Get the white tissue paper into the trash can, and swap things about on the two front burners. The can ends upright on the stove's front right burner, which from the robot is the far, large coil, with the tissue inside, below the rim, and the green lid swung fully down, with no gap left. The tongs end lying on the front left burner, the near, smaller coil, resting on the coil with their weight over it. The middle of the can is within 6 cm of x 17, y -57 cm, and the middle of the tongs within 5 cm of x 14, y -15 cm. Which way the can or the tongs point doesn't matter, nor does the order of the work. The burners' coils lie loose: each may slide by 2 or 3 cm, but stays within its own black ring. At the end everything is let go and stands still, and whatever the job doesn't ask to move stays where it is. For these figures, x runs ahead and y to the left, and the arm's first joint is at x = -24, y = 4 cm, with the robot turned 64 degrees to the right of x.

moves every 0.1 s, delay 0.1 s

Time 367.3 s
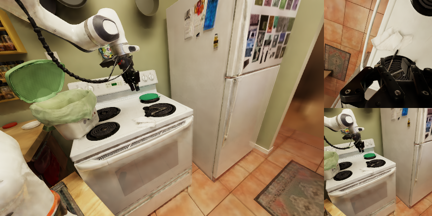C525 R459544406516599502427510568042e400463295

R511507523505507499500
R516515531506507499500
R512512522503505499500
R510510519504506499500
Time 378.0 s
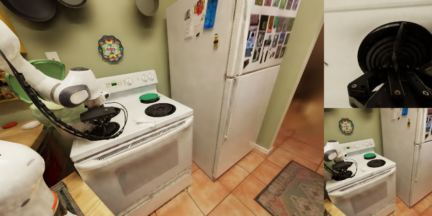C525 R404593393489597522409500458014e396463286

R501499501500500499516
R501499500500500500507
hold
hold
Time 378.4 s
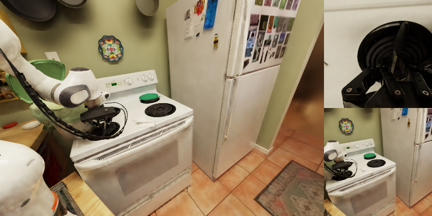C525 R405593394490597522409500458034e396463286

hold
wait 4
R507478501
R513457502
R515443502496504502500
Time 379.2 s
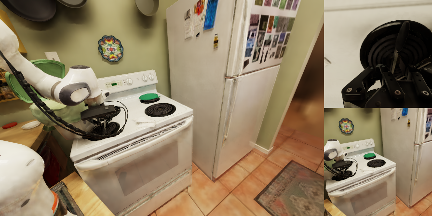C525 R405591394489597523409500458034e395463285

R511448502493507505500
R511452506492507506500
R512450506493507506500
R508448503492508506500
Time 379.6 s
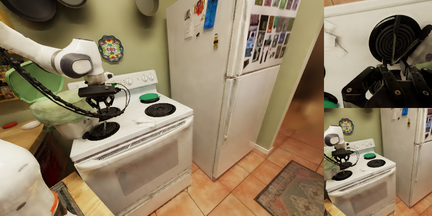C525 R411565396484597516406490467034e392465275

R504447503492509506500
R497450502491510508500
R491454503491511510500
R480463502492511511500
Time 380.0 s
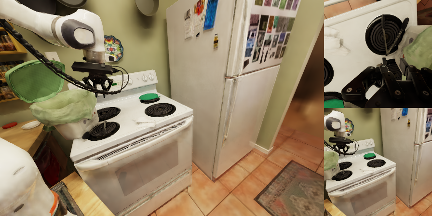C525 R411543396475596508404476483034e393465276

R473469500492511511500
R466477498492512511500
R464478499493512511500
R479489500496507506500
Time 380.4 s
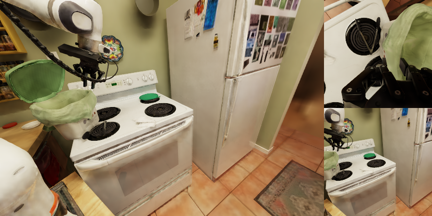C525 R401531396461592504408461500034e394464278

R494497500
R502502501
R501502501
R501502501
R501502501
hold
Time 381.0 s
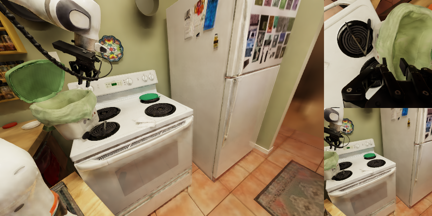C525 R396528395457590503410456507034e393464278

hold
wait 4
R491509502501500497540
R482518504503500493540
R476525504504500491540
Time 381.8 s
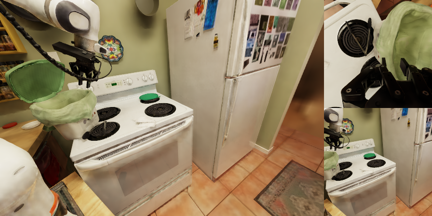C525 R394531397459591504409459506041e393464278

R479524501504500492540
R484527501502500495534
R485531503501500497526
R490522502501500499517
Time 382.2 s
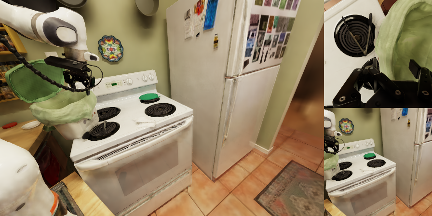C525 R386542398469595507405469504075e390465275

R491520502501501500508
R492521501
R490526502
R494515502
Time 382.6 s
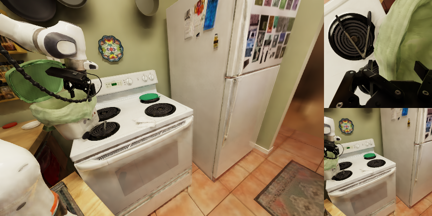C525 R382552399470595508405470505088e389465276

R496509501
R496510500
R495514501
R496511501
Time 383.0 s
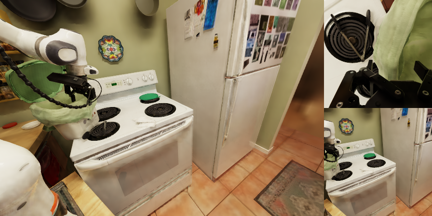C525 R381556399470595508405470505088e390465278

R496507501
R497506500
R497508500
R497508500
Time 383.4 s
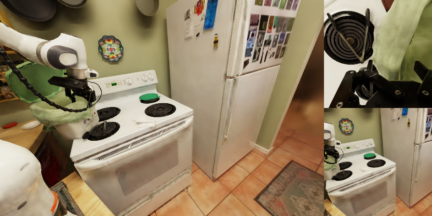C525 R379560399470595508405470505088e390464279

R497506501
R498503501
hold
hold
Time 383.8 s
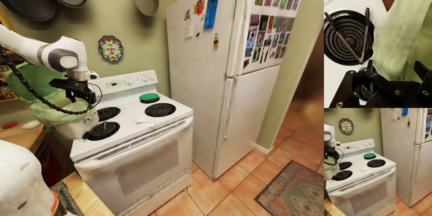C525 R379562400470595508405470505088e390464280

hold
R498503500
R498506500
R497508500
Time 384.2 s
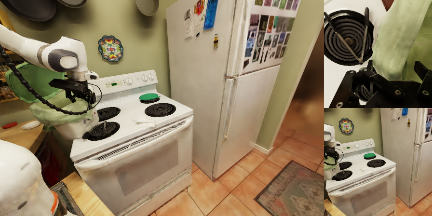C525 R378563400470595508405469505088e390464280

R498507500
R497506501
R498507501
R497508501
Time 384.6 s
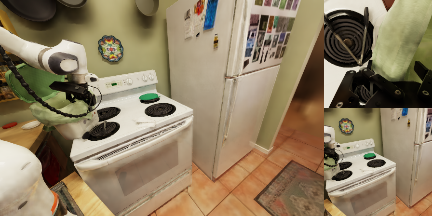C525 R377565400470595508405469505088e391464281

R497509500
R500500500
R500500500
hold
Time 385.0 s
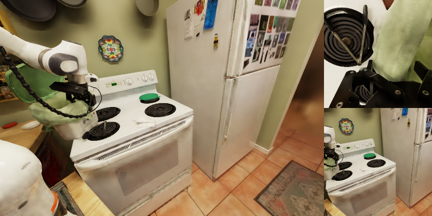C525 R377565401469595509405469505088e391464282

hold
hold
hold
R500501500500500500460
R500501500500500500460
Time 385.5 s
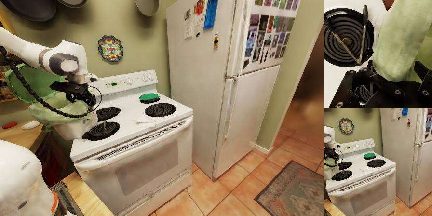C525 R377565401469595508405469505087e391464282

R500500500500500500460
R500500500500500500460
R500500500500500500460
R501501500500500500460
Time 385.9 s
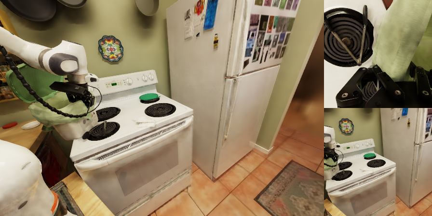C525 R377565401469595508405469505055e391464282

R502502499500500500460
R502502499500500500460
R502502499500500500460
R502502499
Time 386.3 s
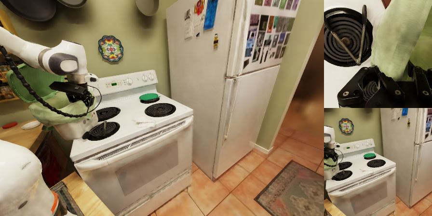C525 R376565401469595508405469505052e391464282

R502502499
R502502499
R502502499
R502502499
R502502499
R502499499
R502496499
R502478499
R502460499
R505449502501501500490
R510455503500502500490
R523474508500509501490
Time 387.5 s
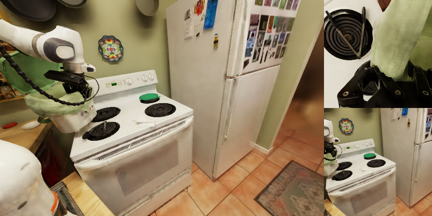C525 R377553401470595509405469505052e390465278

R530484512500515501490
R520492508500510500490
R517494508500509500490
R524494511500513501490
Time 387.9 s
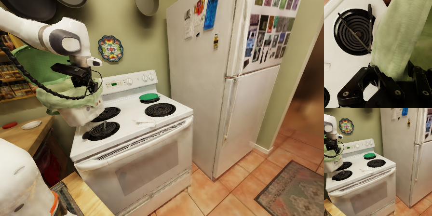C525 R388547404472595512407470521052e390465279

R530495512501512501490
R527496512500511501490
R526495513500513500490
R527494512500511500490
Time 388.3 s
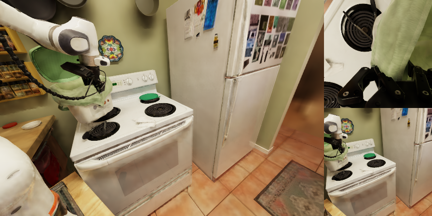C525 R400547408474595517413469538052e391464282

R528495512500511501490
R528494513500513501490
R527494512501511500490
R526495511500511500490
